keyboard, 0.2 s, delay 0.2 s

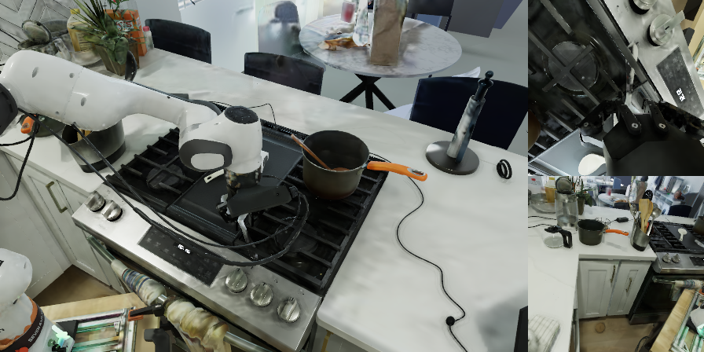R -54 749 637, -2 100 -1, -93 -2 -36, 39. Camera 820, 0 67 74, 100 0 0

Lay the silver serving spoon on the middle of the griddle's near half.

> x39
